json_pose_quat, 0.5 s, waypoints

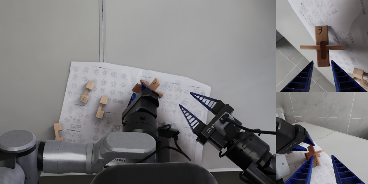R 320 -144 125, 69 71 -10, 72 -70 0, 42. L 364 -19 65, 69 -6 -73, -56 60 -58, 42. Camera 143 -8 1129, 20 -1 -98, -3 -100 0
{"right": {"position": [0.320, -0.144, 0.125], "rotation": [0.261, -0.683, -0.289, -0.617], "gripper": 0.042}, "left": {"position": [0.364, -0.019, 0.065], "rotation": [0.318, -0.405, 0.836, -0.190], "gripper": 0.042}}

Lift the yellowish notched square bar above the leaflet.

{"right": {"position": [0.320, -0.143, 0.125], "gripper": 0.043}, "left": {"position": [0.350, 0.016, 0.079], "rotation": [0.225, -0.527, 0.766, -0.292], "gripper": 0.035}}
